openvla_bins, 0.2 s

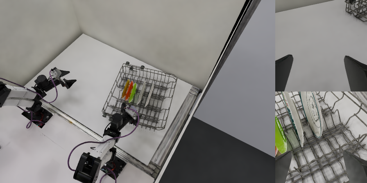R -11 122 1228, 65 -56 52, 74 62 -26, 85. L -472 -108 1376, 76 -55 35, 64 68 -34, 85. Camera 1257, 0 -53 -85

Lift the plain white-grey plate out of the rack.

129 126 128 125 128 128 138 131 128 126 124 130 127 135
